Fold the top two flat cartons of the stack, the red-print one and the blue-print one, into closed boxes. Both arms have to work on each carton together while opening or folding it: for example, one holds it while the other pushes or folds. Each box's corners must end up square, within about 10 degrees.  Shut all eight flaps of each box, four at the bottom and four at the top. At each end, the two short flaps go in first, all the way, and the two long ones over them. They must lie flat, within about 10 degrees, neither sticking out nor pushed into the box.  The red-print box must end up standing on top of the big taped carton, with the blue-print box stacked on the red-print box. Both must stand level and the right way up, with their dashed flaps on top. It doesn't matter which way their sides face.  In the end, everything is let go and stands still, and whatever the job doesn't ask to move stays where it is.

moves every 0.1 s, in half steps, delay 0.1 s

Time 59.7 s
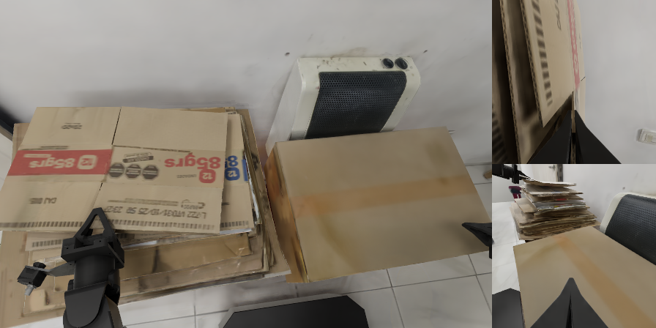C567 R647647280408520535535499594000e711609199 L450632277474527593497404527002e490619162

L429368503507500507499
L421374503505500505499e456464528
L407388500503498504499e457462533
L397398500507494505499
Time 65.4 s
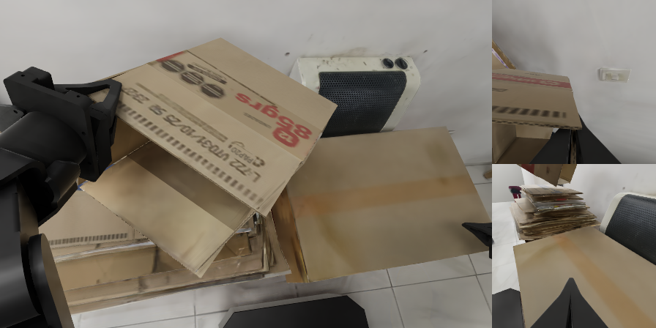C567 R647647280408520535535499594000e711609199 L475571300525535590518407531002e468592195

L593468511508526503499e515504538
L593476511506526503499
L594478509503526504499
L586470508505524505499
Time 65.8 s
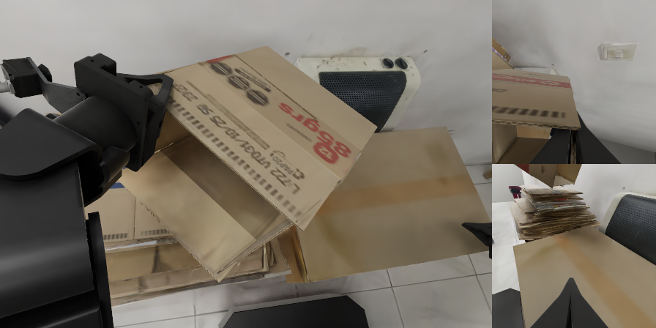C567 R647647280408520535535499594000e711609199 L490570303537537585524408529002e470591200

L592470508506526503499
L594476509504528503499
L590476508504526503499
L590476506504526503499
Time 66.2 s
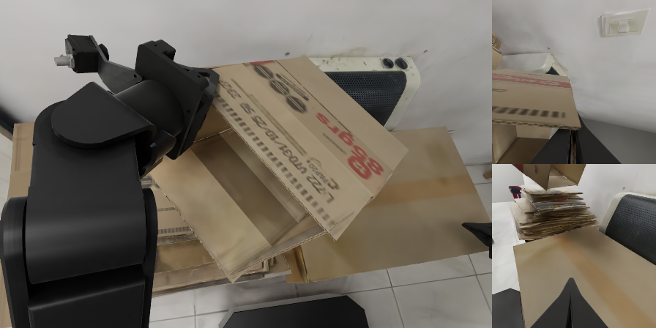C567 R647647280408520535535499594000e711609199 L503569305548539579530409527002e471589207

L592474506504526503499
L590476506504526503499
L590474506504526503499
L586478506502524502499
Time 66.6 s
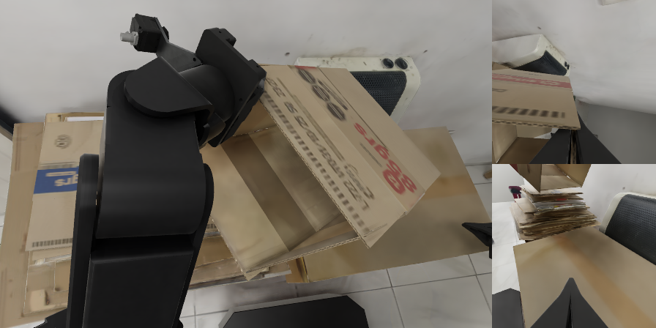C567 R647647280408520535535499594000e711609199 L518568308558542570536410524002e473587214

L580478505502524500499
L556480504504516499499
L542484504502512498499
L540484503502512500499
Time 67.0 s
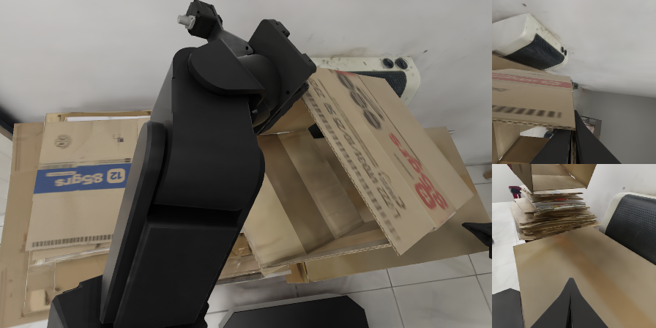C567 R647647280408520535535499594000e711609199 L529568308565543563540411521002e476585220

L544480504504514501499
L540480501504512499499
L532484502502510498499
L528484502502508498499
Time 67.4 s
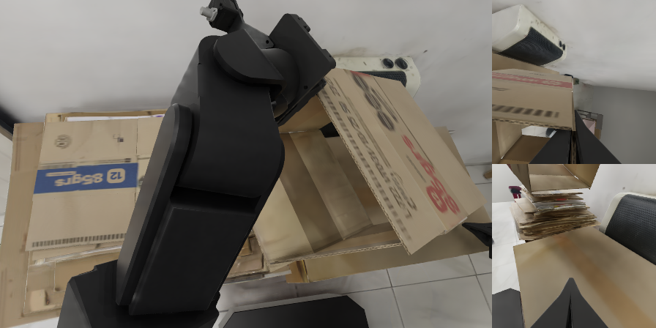C567 R647647280408520535535499594000e711609199 L535567309568544559542411519002e477583223

L528482502502508498499
L528482500504508499499
L528482500504508501499
L524482499504508499499
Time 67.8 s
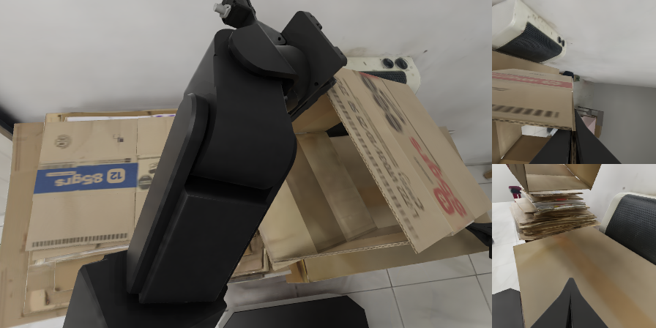C567 R647647280408520535535499594000e711609199 L538567310569545557543411518002e479583225

L518480498504506499499
L514482498502504498499
L512482498
L512482498504504497499
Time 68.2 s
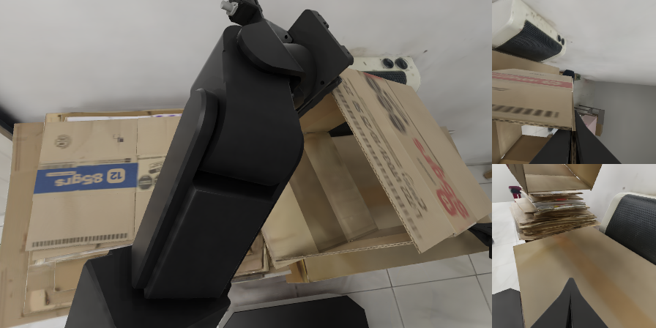C567 R647647280408520535535499594000e711609199 L539567310570545556543412518002e479582226

L512484498504504497499
L513486496502504498499
L510488497
L506486497
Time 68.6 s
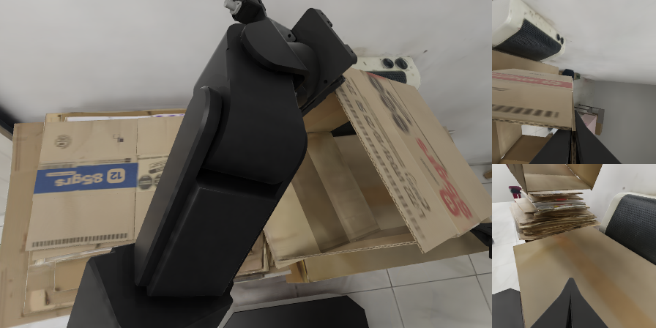C567 R647647280408520535535499594000e711609199 L540567310570545555543412517002e479582226

L504492497
L502496498
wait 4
L531508498502508500499
L559520496500514502499
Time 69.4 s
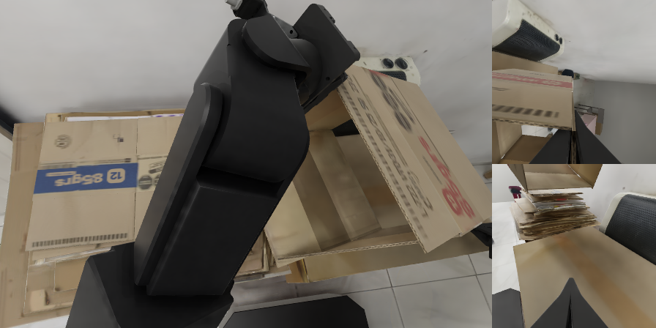C567 R647647280408520535535499594000e711609199 L541565310571544555543411516002e480582227

L567528495497514504499
L570532493497516504499
L565532497499514506499
L557532498499512506499
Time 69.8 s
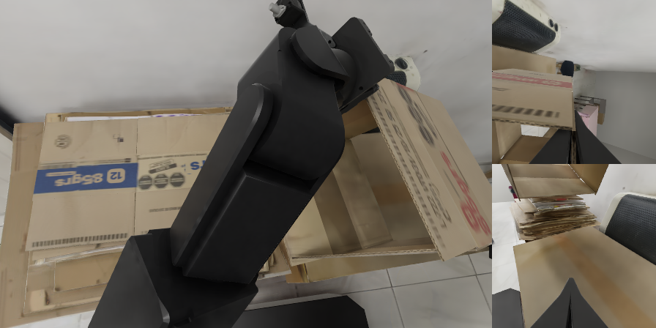C567 R647647280408520535535499594000e711609199 L553569310575545548545412512002e484583231

L563534496497514504499
L563534498497514504499
L559532500497512504499
L550548503495506505499
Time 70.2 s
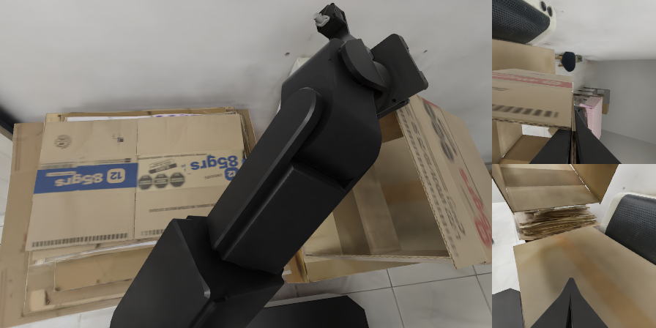C567 R647647280408520535535499594000e711609199 L566573308579546540548413506002e489585235

L541558510497500506499
L541570510495498505499
L546580506492500503499
L546588504492500503499
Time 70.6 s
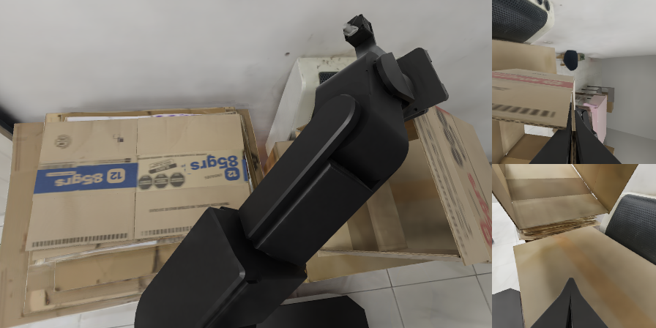C567 R647647280408520535535499594000e711609199 L575579310578548540551414503002e495587238

L544588506491498505499
L532592502492498503499
L520596501494500501499
L506604499492498503499
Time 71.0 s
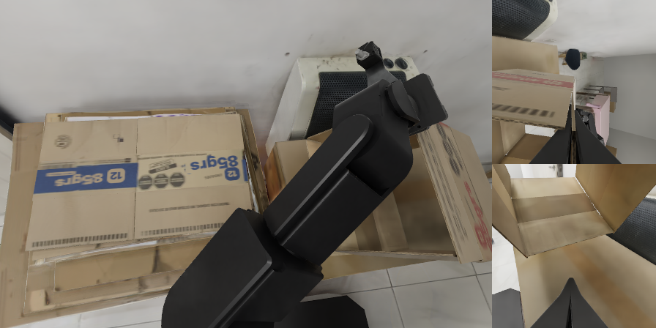C567 R647647280408520535535499594000e711609199 L583589311578548540552414503002e501593239

L504608501490496503499
L502584498492498501499
L501568494492498501499
L495554495494498503499
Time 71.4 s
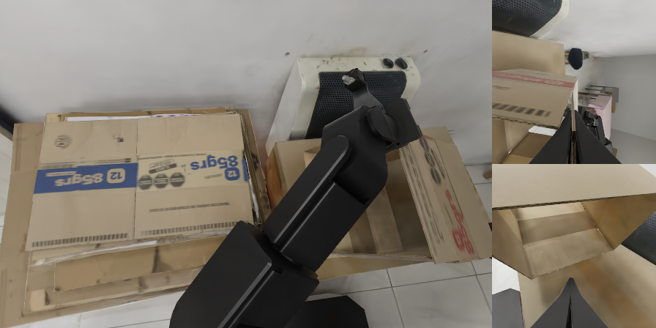C567 R647647280408520535535499594000e711609199 L585602312578549539552414505002e502599236

L495552495494498503499
L485550494494496503499
L473550490493494505499
L453548488493496505499
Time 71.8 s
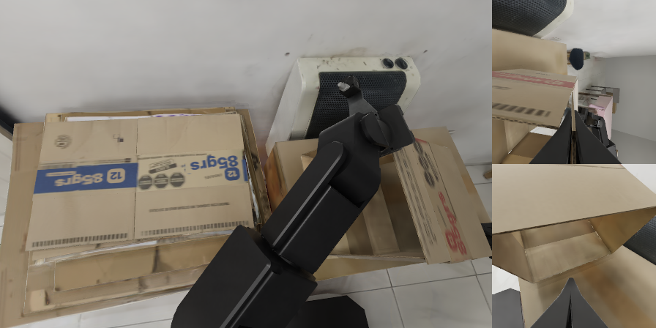C567 R647647280408520535535499594000e711609199 L584606311577550539552415505002e502600234

L437546487495498505499
L419554487495496505499
L417558487494496503499
L437550487494496501499
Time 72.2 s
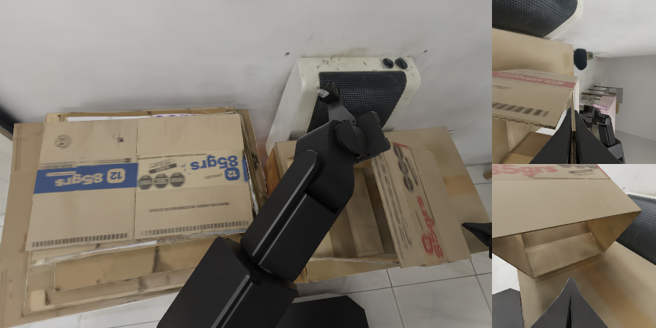C567 R647647280408520535535499594000e711609199 L575610310577551539554416504002e497600229

L437554489494494501499
L437556487494496501499
L439558488492496501499e466498465
L441560490492494503499e470498470
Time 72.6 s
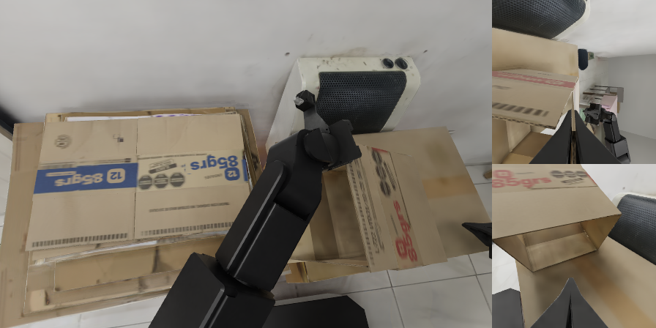C567 R647647280408520535535499594000e711609199 L566615309577550540553415504002e491601224

L451554491493496505499
L457556488492498503499
L461556487492496503499
L467550490492494503499
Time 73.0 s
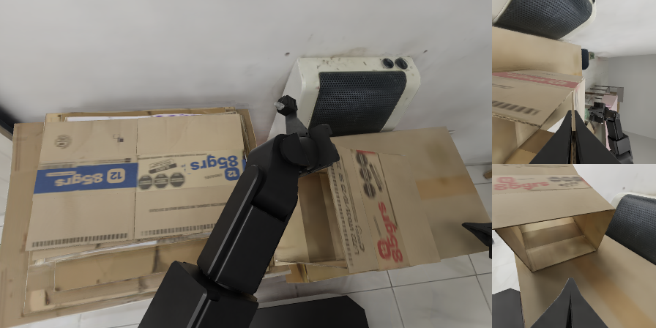C567 R647647280408520535535499594000e711609199 L560619308577550540553415504002e488600221

L471546488492496501499
L473542490494498501499
L469546490494496503499
L469546490492494503499
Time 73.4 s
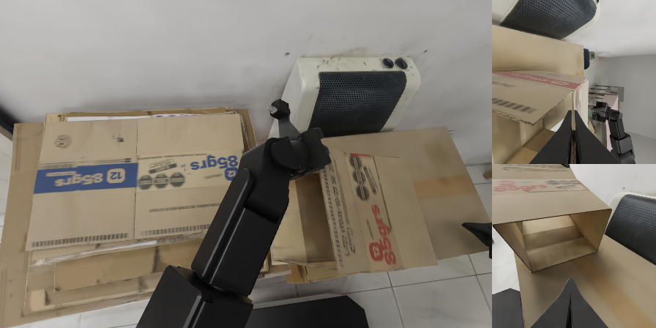C567 R647647280408520535535499594000e711609199 L557621308577550540553415504002e487601219

L471546488492496503499
L471544488494496503499
L475542489494496503499
L479538489492496503499
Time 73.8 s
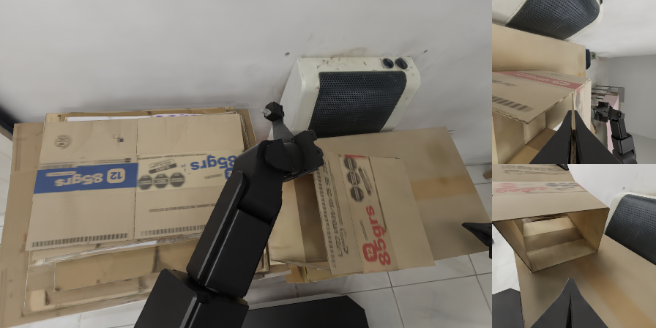C567 R647647280408520535535499594000e711609199 L555623308577550540553415504002e486601218

L483536490492496501499
L485532490494496501499
L485532490494496503499
L485532490494496503499
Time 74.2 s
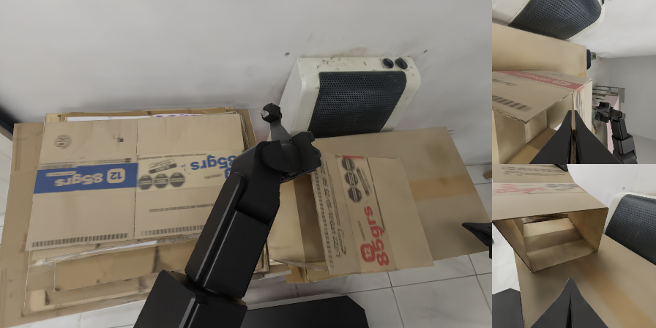C567 R647647280408520535535499594000e711609199 L554624308577551540553415505002e486601218

L489526490
L495520493
L499516494
L501512496
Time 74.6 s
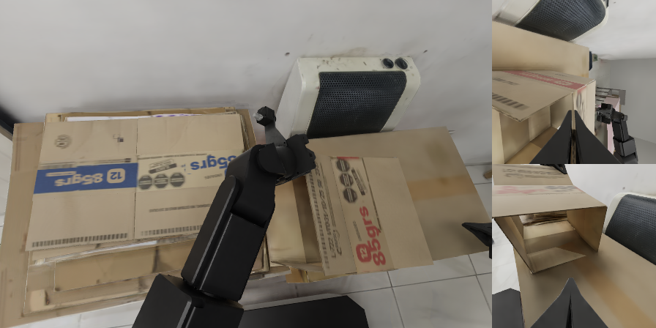C567 R647647280408520535535499594000e711609199 L552626307575551541554416507002e485601217

L503510496
L503508496
L501508496
L501508496
L503508496
L503508496
L501508496
L501508496
L501508496
L503506496
L503508496
R475516503497506492500 L503506496
R449532507492514485500 L501504496
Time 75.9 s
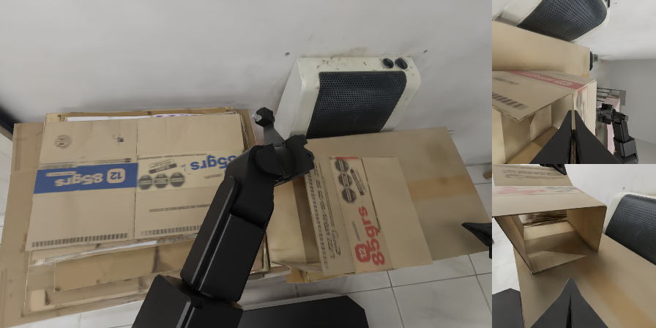C567 R647648281409523535536499593000e710609198 L552626307575552541554416507002e485601217

R421528499491514491500 L501504496
R412532492491512493500 L503502496
R420530497493514491500 L503500496
R423528500493514489500 L503500496
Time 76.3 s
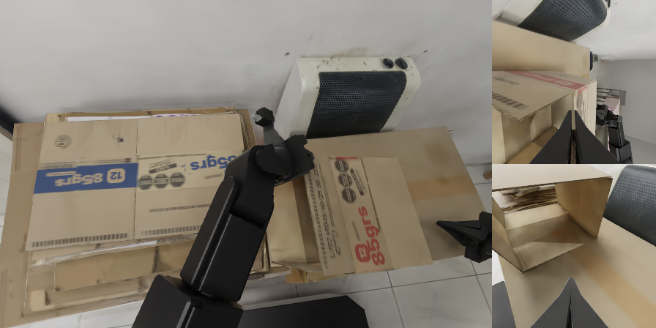C567 R637656283418537544547499588000e703616196 L552626307575552541554416508002e485601217

R418530495491512489500 L504498497
R416532493491512489500 L504496497
R420532495491514489500 L504496497
R419532499491510493500 L504496499
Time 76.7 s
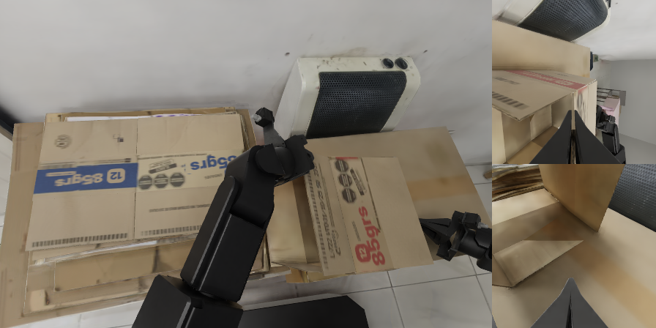C567 R625663285429548551557498582000e692624194 L552626307575552541554416508002e485601217

R419534503492508497500 L506496497
R424536512494508497500 L504496497
R424534522495508495500 L504496497
R426532524495508495500 L506496499
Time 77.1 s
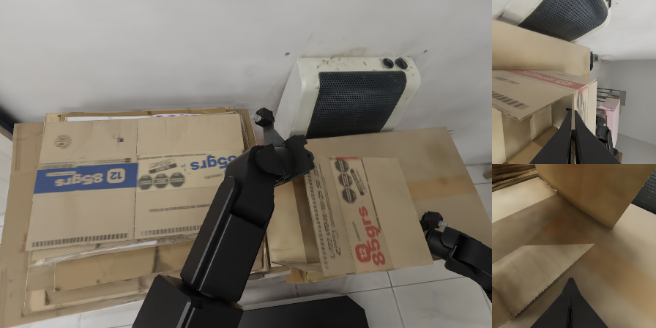C567 R612670286436555554564499577000e680631194 L551626307575552541554416508002e485601216

R427528520494506497500 L508496497
R434518511496502499500 L516494498
R437524500 L525492495501506496499
R443530492498494502500 L531490494501508496499
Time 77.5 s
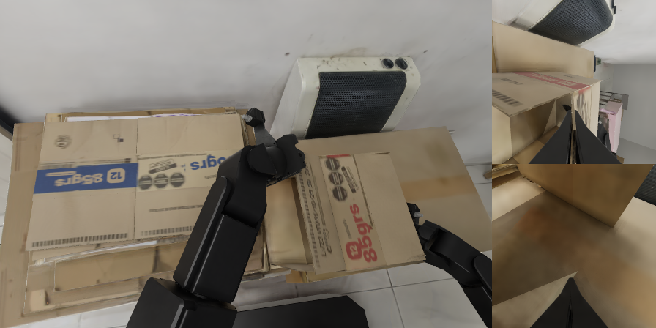C567 R607675291442558558569498572000e672633198 L547627308572554543555417511002e484600216

R443536486496492501500 L535490495503508496499
R461526493 L526490500504504497499
R487518504 L508492501
R487514504 L498496502
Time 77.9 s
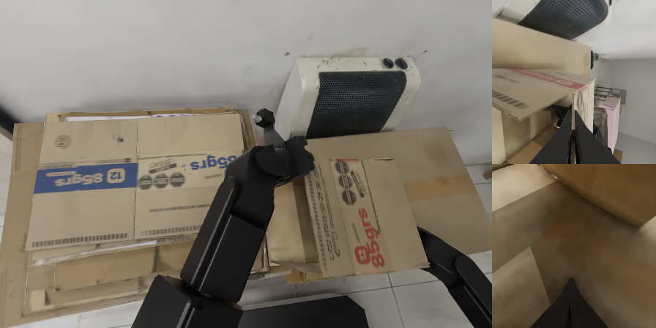C567 R600681289440558555567499574000e668634199 L552627307575552540554416508002e485601216

R488512502 L498496502
R488510502
R487512504
R488516502
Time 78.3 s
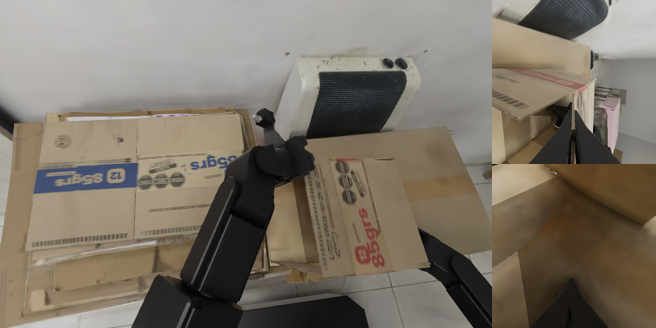C567 R600683290439558555567499575000e668634200 L552626307575552540554416508002e485601216

R488520500
R490518499
R490516499 L498496502
R490516499
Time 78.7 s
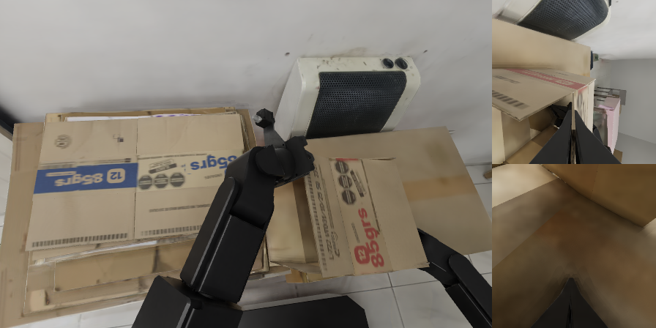C567 R600683290439557555566499575000e668634201 L552627307575552540554416508002e485601216

R490514497
R490514497
R490514497
R490514497
R492514497
R490514497
R492514497
R490514497
R492514497
R492514497
R494512497 L500490500
R496508497 L500482500
R496508497 L500480502
R504508499 L502482502
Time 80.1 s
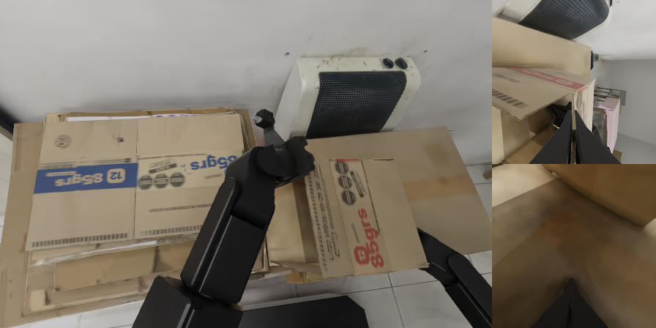C567 R600683290439557555566499575000e668634201 L552626306575553540554416509002e485601216

R508508499 L502486502
R510508499 L502488502
R514508500 L502488502
R518508500 L501488504
R518510500 L502490502
R518510500 L501492504
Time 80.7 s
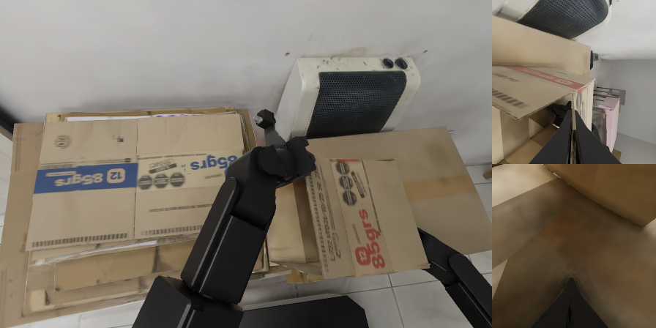C567 R600683290439557555566499575000e668634201 L552626306575552540554416509002e485601216

R518510498 L501492504
R516510500 L499492504
R518510500 L499494504
R518510500 L500494502
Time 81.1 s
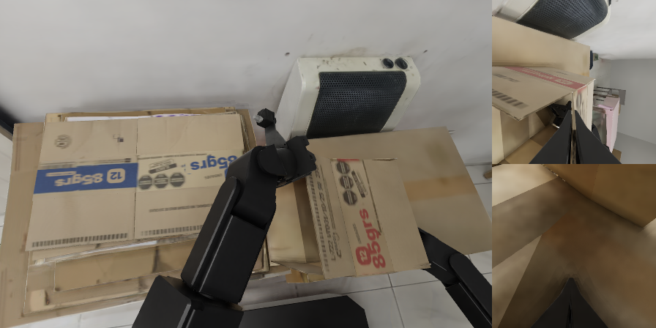C567 R600683290438557555566499575000e668634201 L552626306575552540554416509002e485601216

R516512500
R514512500
R512510500
R512510500
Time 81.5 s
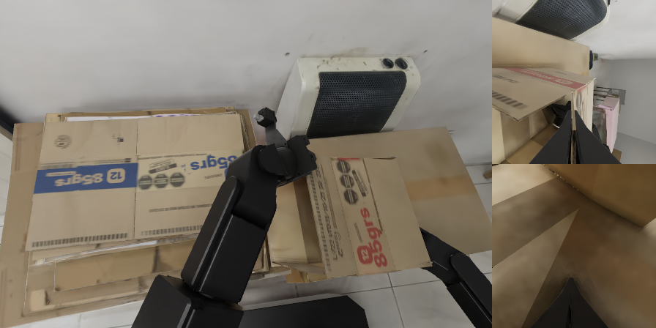C567 R600683290438557554565499576000e669634201 L553625306575552540554416508002e485601217

R510510499
R510510499
R510508499
R508508499
R508508499
R508508499
R508508499
R508508499
R508508499
R508508499
R508508499
R508508499
R508508499
R520506501 L499506506
R532508502 L498512512
R538508501 L497518522
R536510503 L493528525
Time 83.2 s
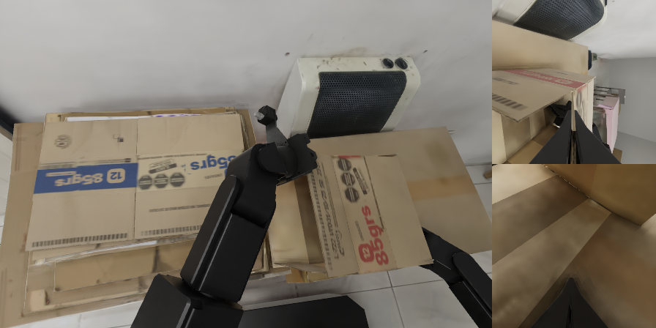C567 R602683290437556554565500576000e670633202 L552624307576551540553416507002e485600217

R528510502 L499528524
R522510499 L502524512
R518510498 L500522512
R514510498 L500520514
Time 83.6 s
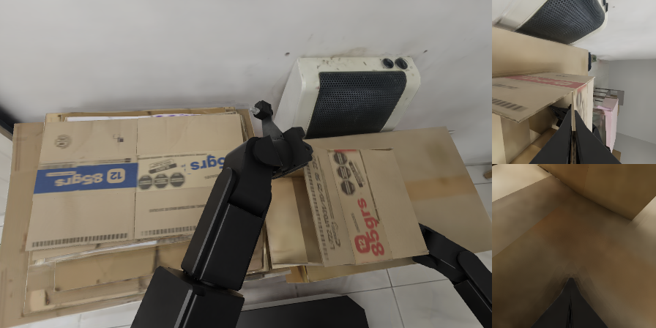C567 R605683291438557554565500576000e672633202 L551626311576551541553415507002e486600219

R510510497 L502520518
R508508497 L502520516
R506508497 L502522514
R506506497 L501520508
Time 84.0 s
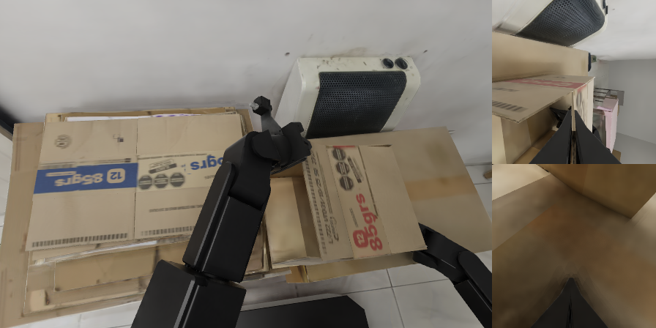C567 R605683291438557554565500576000e672633202 L551626314576551541553415507002e487600221

R506506497 L503520504
R504506497 L504520501
R504506497 L504520501
R504506497 L504520501
R504506497 L504520501
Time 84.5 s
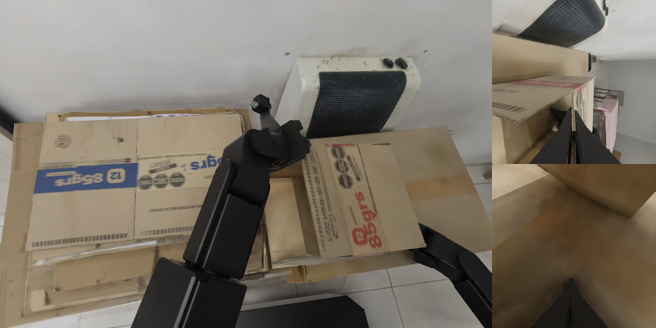C567 R605683291438557554566500576000e672633202 L551626315576551541553415507002e488599222

R504506497 L504518499
R504506497 L504518497
R504506497 L505518495
R504506497 L505514495
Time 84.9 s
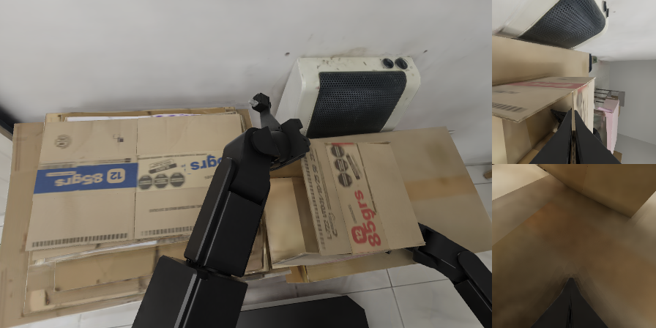C567 R605683291438557554566500575000e672633202 L551626315576551541553416507002e488599222

R504506497 L505512495
R504506497 L505512495
R504506497 L505512495
R504506497 L505512495
R503506496 L505512495
R503506496 L505512495
R503506496 L505512495
R503506496 L503512494
R503504496 L503510494
R503504496 L503510494
R494488497500498502500 L493510491
R488474498503494504500 L483508488
R484464498505492507500 L476508485
R482466500505494507500 L476506487
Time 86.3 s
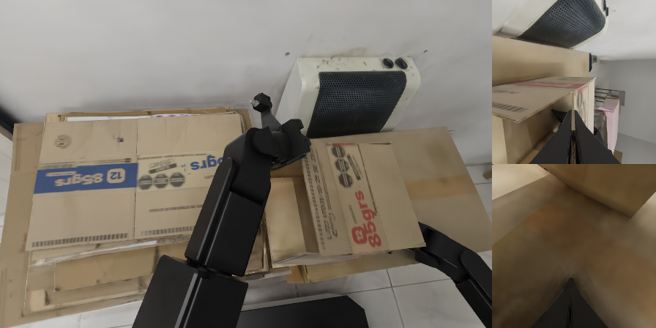C567 R607683291438558553565500576000e673633202 L551626315576551541553416506002e488599222

R471460502507494509500 L478508487
R462454501509492511500 L479510489
R460450501509492511500 L479510489
R461450503509492509500 L477512491
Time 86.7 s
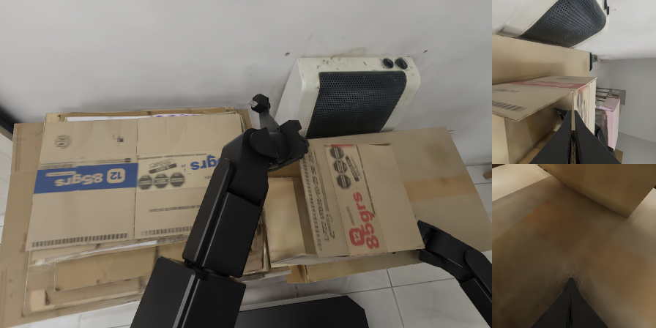C567 R608682291437557552564500577000e674632202 L550626315576551540554416506002e488599222

R461450503511492510500 L475512491
R461450503511492512500 L473514490
R459450503509492511500 L473514490
R461456503509492511500 L475514491
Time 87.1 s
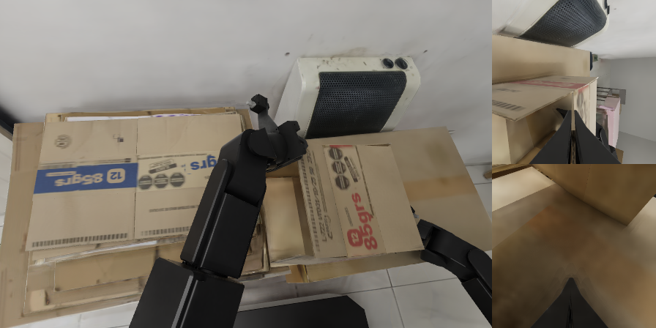C567 R607679291435556552562500578000e675632202 L549627314576551540554416506002e487599222

R463458505509494509500 L479512493
R467464504507494507500 L481512493
R465462503507494509500 L481510493
R465462505509496509500 L483510492
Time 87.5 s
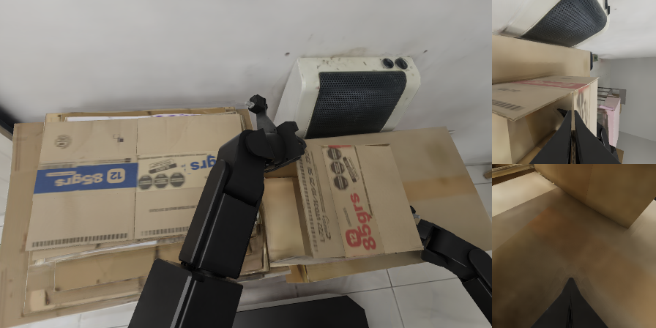C567 R606679291435555551562500579000e675632202 L548627314576551540554416506002e487599221

R465464503509496509500 L485510494
R469472502505496507500 L493506495
R480482501 L498504498
R482488502
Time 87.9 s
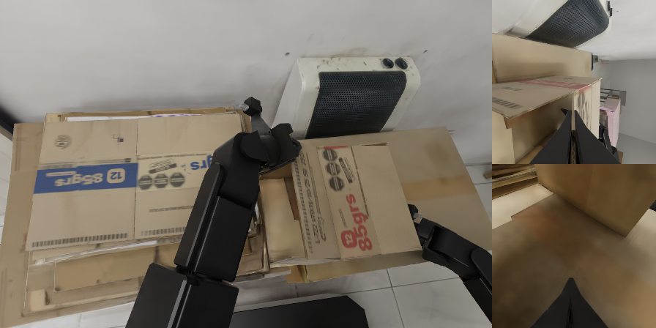C567 R605675291433553552561499579000e675632202 L546628314575551541554416507002e486599220

R484490502
R486494502
R490494503
R496496501
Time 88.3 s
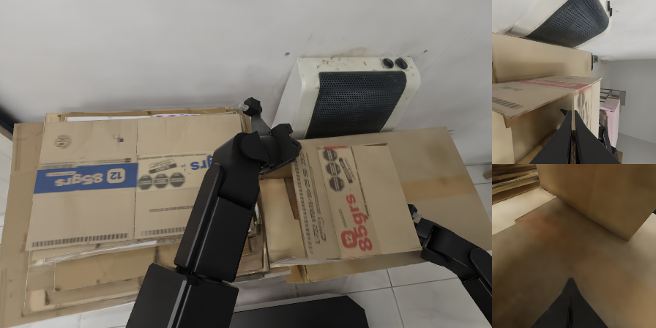C567 R603674291432552552561500579000e674632202 L546628314576551541553416507002e486599220

hold
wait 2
R503500496500502500500
R505500495500506500500
R504462503507500509500
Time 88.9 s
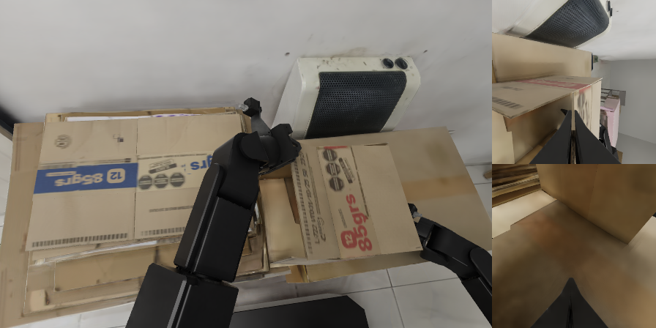C567 R603673292432551553561499579000e674632202 L546628314576551541553416507002e486599220

R501428508513494520500
R511408520519494523500
R525406528519496521500
R532404535520496519500
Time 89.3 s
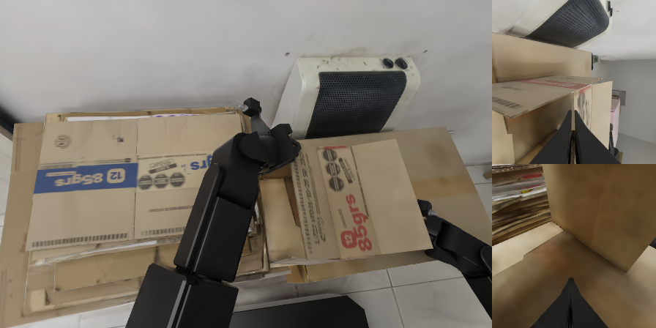C567 R599659293423535553557503582000e674632202 L546628314576551541553416507002e486599220

R529400540522496519500
R518394543517498512500
R512394544509502505500
R493396537508502501500
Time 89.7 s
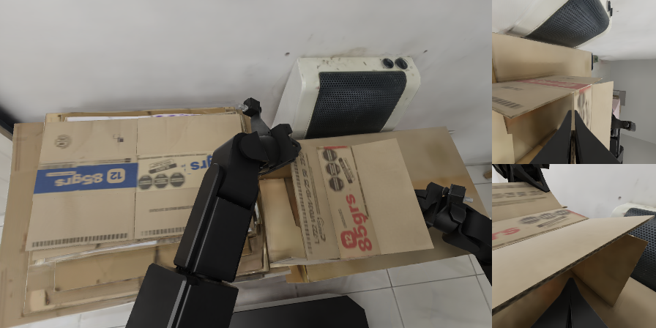C567 R599639299417518553554502584000e676630207 L546628313576551541553416507002e486599220

R476402531506502499500
R493462533502502498500
R515512538502500498500
R539554540495502491500
